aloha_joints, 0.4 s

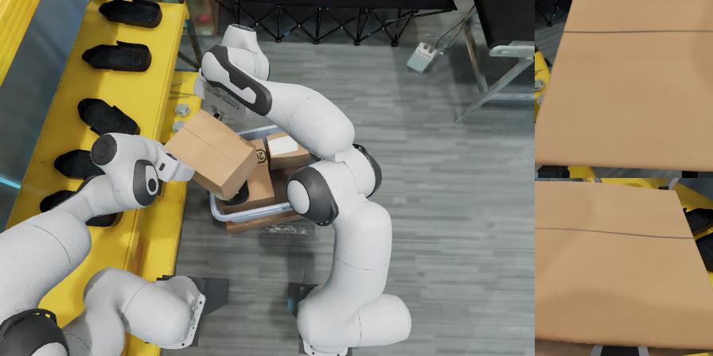R joints 6 46 32 -70 9 95 -74, 566 144 292, -49 32 -81, 52 85 2, 0. L joints -20 -26 26 -163 -7 158 88, 409 259 292, 33 -21 -92, -52 -86 1, 70. Camera 72 -49 1120, 33 2 -94, 6 -100 0
[-0.355, -0.458, 0.455, -2.853, -0.128, 2.760, 1.527, 0.89, 0.107, 0.810, 0.552, -1.217, 0.164, 1.664, -1.287, 0.00]

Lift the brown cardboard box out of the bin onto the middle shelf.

[-0.228, -0.542, 0.488, -2.857, -0.038, 2.655, 1.572, 0.90, 0.194, 0.864, 0.590, -1.154, 0.194, 1.662, -1.221, 0.00]
